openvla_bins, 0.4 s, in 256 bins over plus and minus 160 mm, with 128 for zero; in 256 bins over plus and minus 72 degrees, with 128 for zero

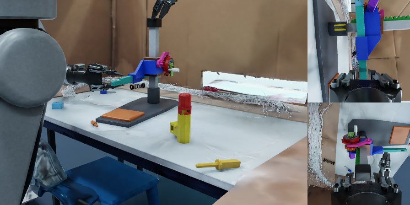R 10 -273 1025, -45 80 40, -43 20 -88, 52. L -103 -70 993, 89 12 -43, -1 -96 -29, 32. Camera 272, 1 -97 -24

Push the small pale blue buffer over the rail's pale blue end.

121 115 108 110 166 142 81 97 130 134 192 136 119 118
